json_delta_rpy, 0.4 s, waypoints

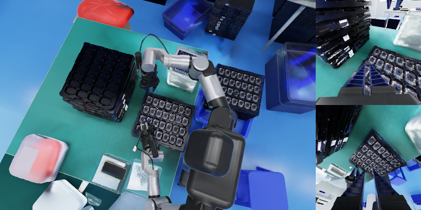R 413 -328 246, -2 23 -97, -75 -65 -14, 26. L 414 -168 127, 48 -79 -38, -86 -52 0, 13. Camera 228 58 1381, 10 -27 -96, -95 -30 -1

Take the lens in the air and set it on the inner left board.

{"right": {"position": {"x": -21.8, "y": -132.1, "z": 28.8}, "rotation": {"roll": -6.6, "pitch": -12.3, "yaw": 14.2}}, "left": {"position": {"x": -5.2, "y": 32.7, "z": -62.9}, "rotation": {"roll": 6.2, "pitch": 3.9, "yaw": 1.5}, "grip": 0.00}}
